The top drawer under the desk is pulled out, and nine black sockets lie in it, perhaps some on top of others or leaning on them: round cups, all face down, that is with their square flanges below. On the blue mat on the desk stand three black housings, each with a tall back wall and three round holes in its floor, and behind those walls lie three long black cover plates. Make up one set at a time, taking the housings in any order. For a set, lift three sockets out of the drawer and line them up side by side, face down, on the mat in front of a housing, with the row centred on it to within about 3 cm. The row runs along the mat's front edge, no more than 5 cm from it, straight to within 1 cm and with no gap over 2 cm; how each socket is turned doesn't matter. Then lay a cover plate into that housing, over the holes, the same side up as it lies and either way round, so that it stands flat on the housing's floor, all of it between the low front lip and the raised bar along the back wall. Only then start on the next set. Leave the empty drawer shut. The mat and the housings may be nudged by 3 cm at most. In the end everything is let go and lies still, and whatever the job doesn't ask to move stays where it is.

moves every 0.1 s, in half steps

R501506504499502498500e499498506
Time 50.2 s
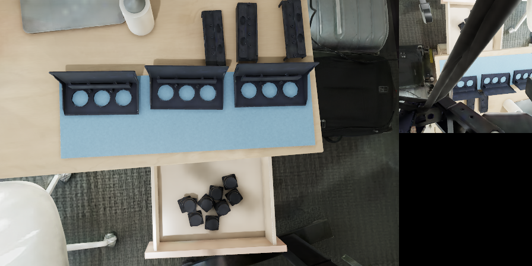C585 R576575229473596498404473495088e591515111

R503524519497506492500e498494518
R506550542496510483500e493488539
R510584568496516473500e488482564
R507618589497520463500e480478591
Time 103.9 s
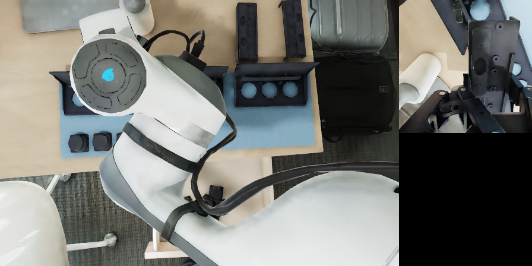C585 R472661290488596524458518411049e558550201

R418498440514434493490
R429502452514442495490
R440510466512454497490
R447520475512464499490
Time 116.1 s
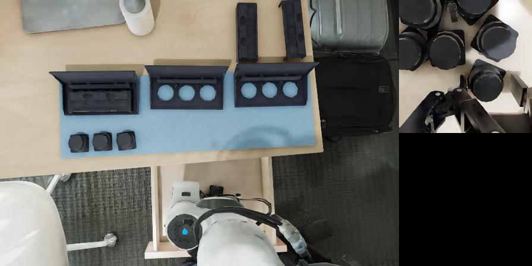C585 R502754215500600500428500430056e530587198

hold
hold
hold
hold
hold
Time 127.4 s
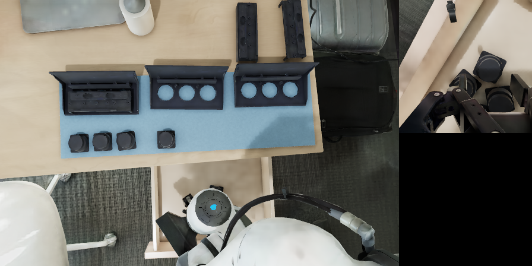C585 R510744204496597476443518580058e544575206

R488578493507500503500
R488566496507500503500
R490546500507500503500
R491530501
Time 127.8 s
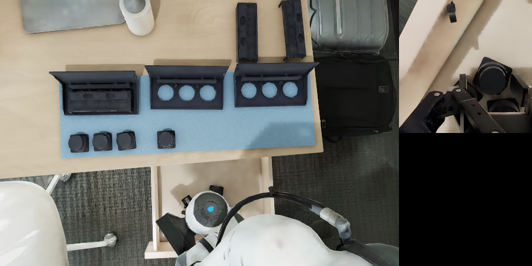C585 R510751203496597476443517580058e542583206

R493520504
R493514504
R495512503
R496512501
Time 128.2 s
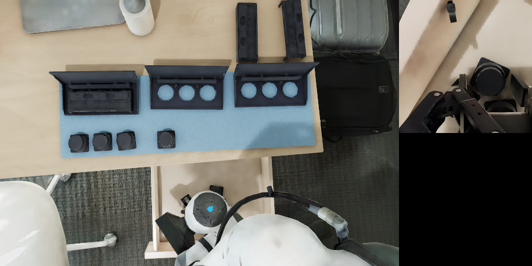C585 R509752203495597477443516580058e541584206

R497512499
R499510498
R499506498
hold
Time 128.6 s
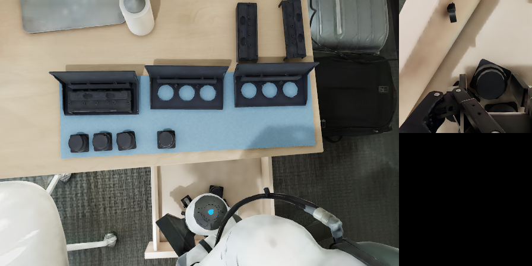C585 R509754203495598478442515580058e541585206

hold
hold
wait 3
R500498500500500500460
R500498500500500500460
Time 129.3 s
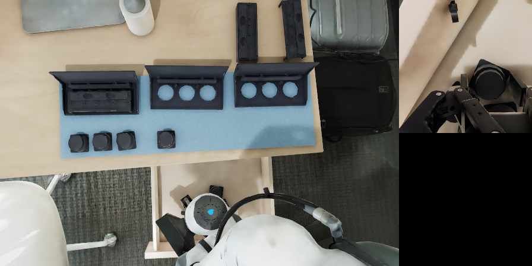C585 R509754203495598479443515581049e541585206

R500498500500500500460
R500498500500500500460
R500498500500500500460
R502498499500500500460
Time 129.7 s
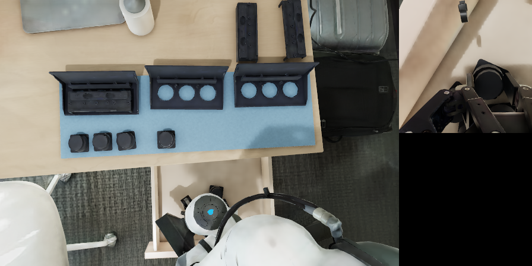C585 R509754203495598479443515581042e541585206

R502498499500500500460
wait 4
R501478502
R502458503
R504414509
R505374511
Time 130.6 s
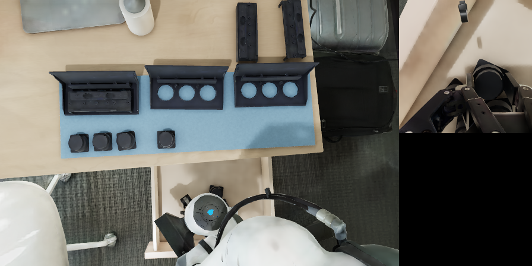C585 R508749205494598480443513581042e541580205

R506336527
R506312537
R505302554
R503302565496502501490
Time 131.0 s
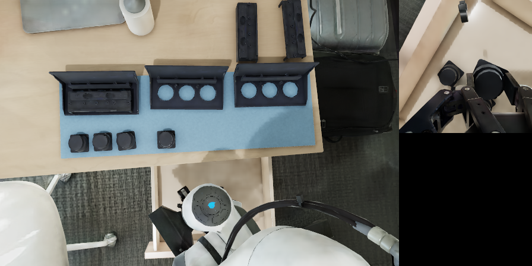C585 R507726214494598481443512582042e547561202

R505306572
R503314573
R501324577497500499490
R497332584
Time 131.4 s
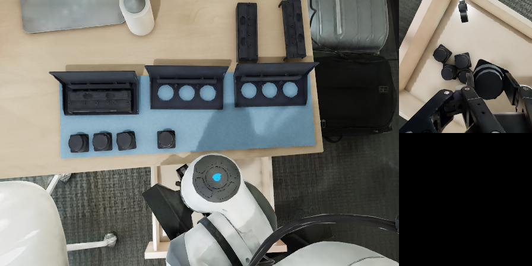C585 R507700228494598482445512583042e557542195

R489354602501498504490
R481372622504500509490
R477416629507500514490
R475452631508500516490
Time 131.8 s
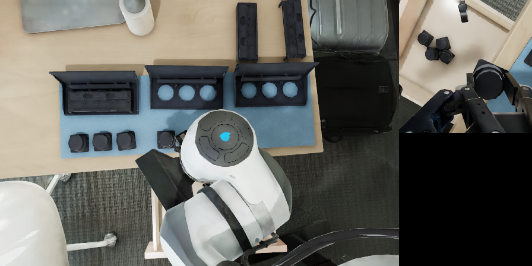C585 R506682247492599489447505585042e562535190

R475502609506500515490
R474540590502498513490
R476568560498498511490
R476582540498496508490
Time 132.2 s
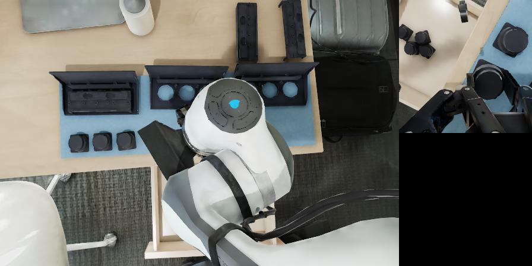C585 R505684258489599492448501586042e562540194

R479578526498496508490
R482568520499494506490
R485548517501494504490
R485532517501494504490
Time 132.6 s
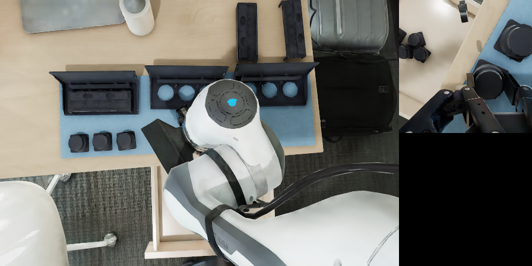C585 R504693259487599491448501586042e561546199

R487518516501494504490
R487510516502494503490
R487510513502494503490
R489510512499494503490
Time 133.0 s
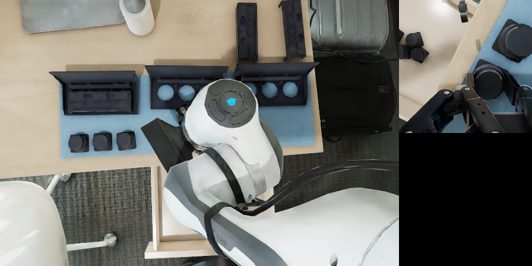C585 R504694260487599491448501586042e561547200

R491510511499494503490
R491510511499494503490
R491510508
R493510504
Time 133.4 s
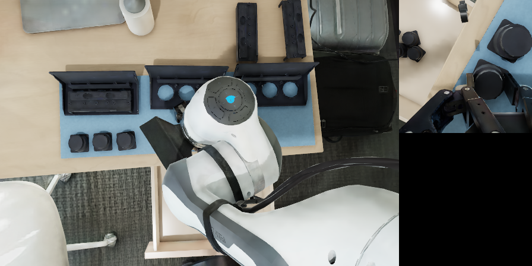C585 R503694261486599492446499584042e561548200

R494510499
R498510497
R499510496
R499510496
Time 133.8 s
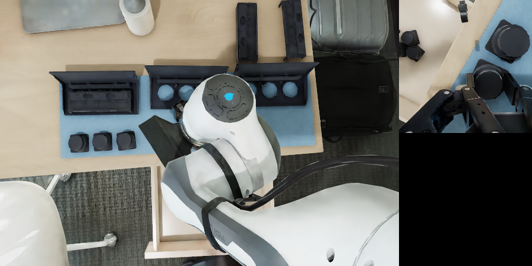C585 R503694262486599492446499584042e561548201

R498510494
R498510494
R498510494
R498510494
R498510494
R500516493
R500520490
R500520490
R500520490
R500520490
R500520490
R500520490
R500520490
R500520490
R500520490
R500520490
R500520490
R500520490
R500520490
R500520490
R500520490498502501516
R500520490498502501516
R500520490498502501516
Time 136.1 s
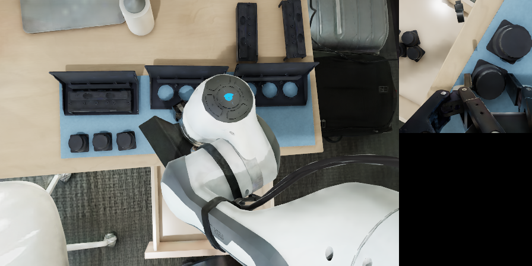C585 R503695261486599491446500584052e561549201

R500516493498502501510
hold
R498492501
R500492500
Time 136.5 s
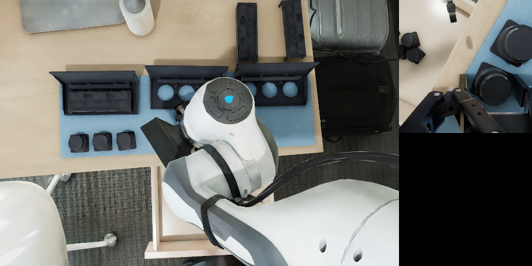C585 R503697261486599491446500584057e560550202

R500492500
R500492500
R500492500
R500492500
R501470502
R503448501
R505418489502498499500
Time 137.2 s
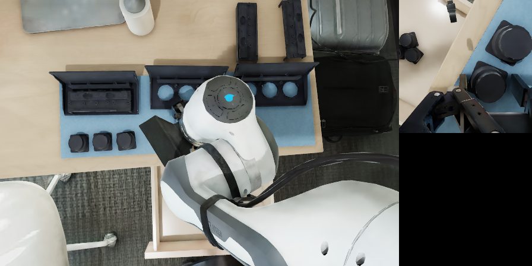C585 R502695262485599492447499584057e561548201

R509396474499494498500
R521410435499482498500
R535430402498472497500
R546468382498466497500
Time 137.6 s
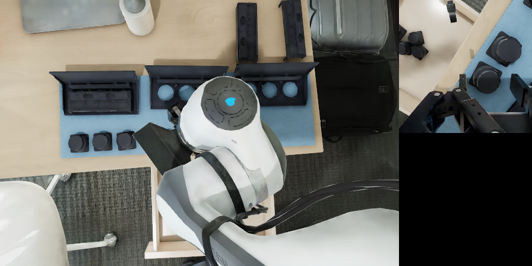C585 R502684257486599492439498579057e562540195

R551496379498466497500
R546514394501466497500
R542524409502466499500
R543550406502454499500
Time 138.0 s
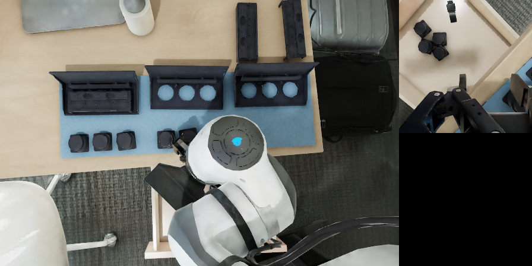C585 R507687242489599488426500568057e563536192

R544574398500444500500
R545608388501436502500
R541638383499432503500
R540656384499432503500
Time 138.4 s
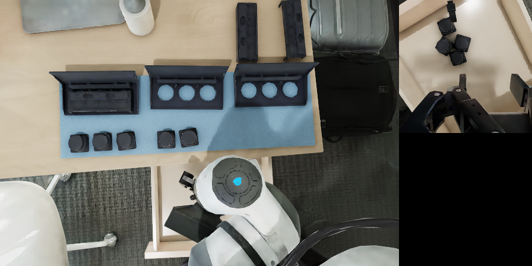C585 R514702227494599485409501542057e562541195

R535664384499432503500
R529652396499436503500
R521638406499440503500
R516612424499450503500
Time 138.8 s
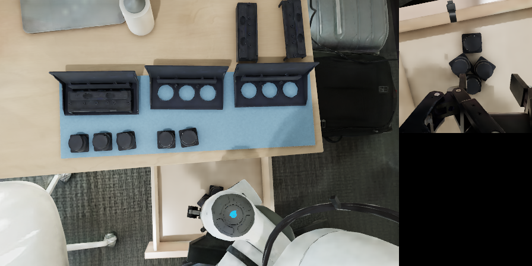C585 R520724211499599483401501512057e553555202

R510594443499458503500
R504568463501468504500
R500550476501476504500
R498530487501486504500
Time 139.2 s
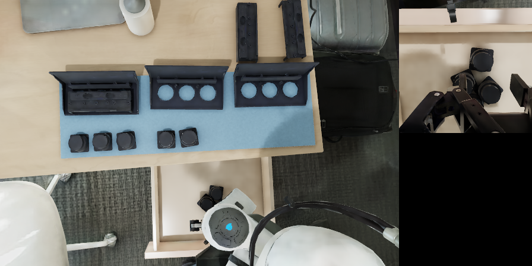C585 R522734204501598483400501497057e547564204

R496516493499490503500
R492508496499494503500
R492504496
R494504495
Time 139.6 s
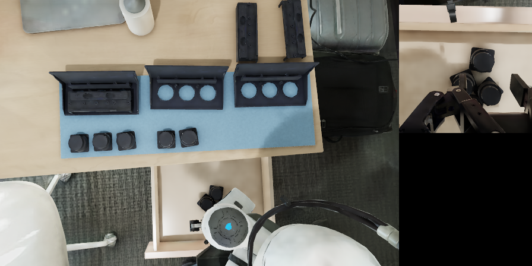C585 R522735204501599483400500495057e546566204

R496504493
R496504493
R497502495
R498502497
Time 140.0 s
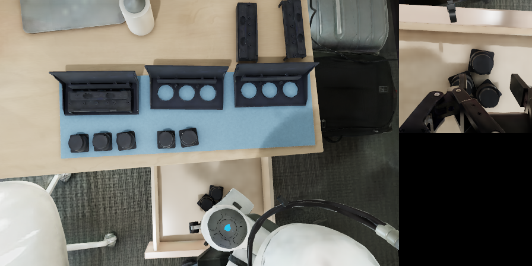C585 R522735204502598483400500492057e546566204

hold
hold
hold
hold
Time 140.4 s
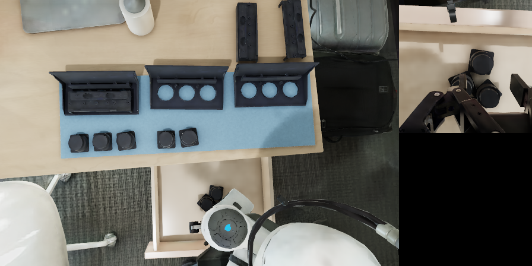C585 R522736204501598483400500493057e546566204

hold
hold
R496498498
hold
hold
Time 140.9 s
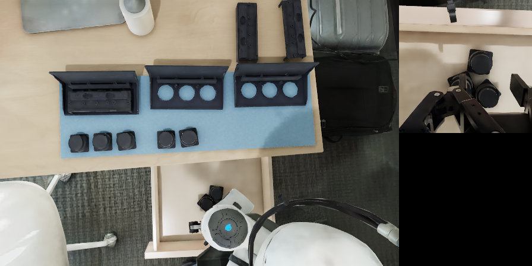C585 R521735204501598483400500493057e547567205

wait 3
R502520496
R503542493
R503566491
R505586489
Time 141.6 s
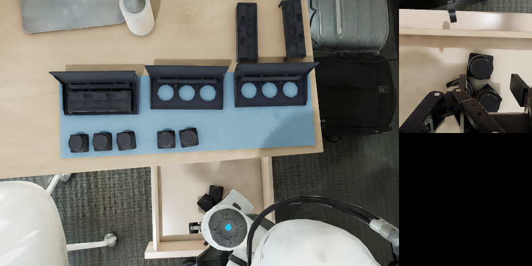C585 R521739202500598481400499494057e546571206

R504588492
R504586495
R502570499
R502556503506500498500
